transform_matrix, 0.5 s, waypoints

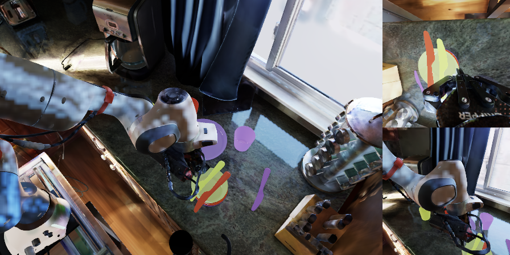R 446 -285 93, 1 -24 -97, -6 97 -24, 2. Camera 198 -519 921, 37 38 -85, 72 -69 0
matrix: -0.998 -0.056 0.006 0.446 -0.056 0.968 -0.245 -0.285 0.008 -0.245 -0.970 0.093; gripper: 0.002

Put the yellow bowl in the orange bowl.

matrix: -0.998 -0.056 0.014 0.451 -0.057 0.967 -0.248 -0.289 0.000 -0.249 -0.969 0.073; gripper: 0.000
